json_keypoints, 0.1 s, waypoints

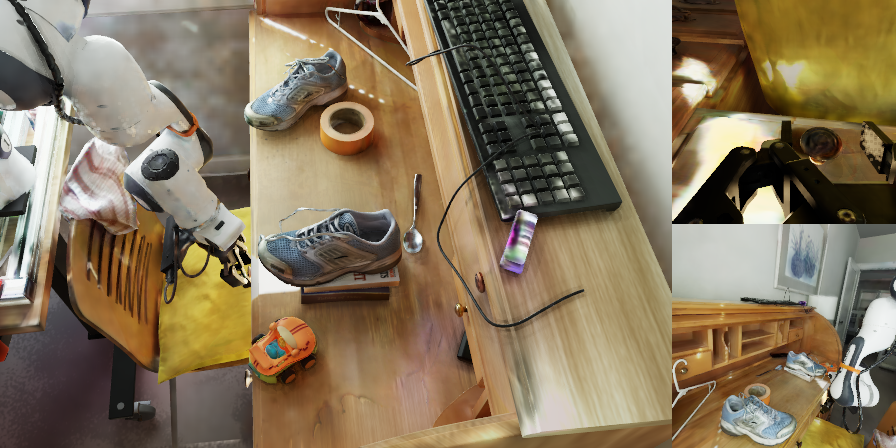R 476 -188 44, 32 -13 -94, 4 99 -12, 57. Camera 582 -834 1171, 7 55 -83, 99 -12 0
{"arm": {"points": [438.1, -172.3, 156.8, 474.6, -225.8, 48.7, 477.8, -149.5, 39.4]}}

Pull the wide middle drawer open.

{"arm": {"points": [438.1, -173.0, 158.9, 475.0, -225.8, 50.6, 477.4, -149.4, 41.5]}}
